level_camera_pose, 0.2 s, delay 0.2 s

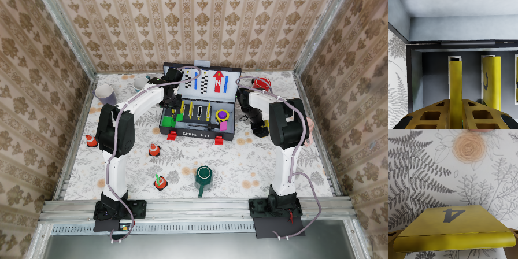R 319 871 530, 57 82 2, 1 1 -100, 79. L -106 808 607, 4 92 39, 99 0 -12, 7. Camera 901, -1 86 51, 100 1 0
R580718383557582502501501400079 L474702402504592539599500488007

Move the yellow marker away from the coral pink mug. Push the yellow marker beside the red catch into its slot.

R580718383557582502501501400080 L473702402504592540599500488000
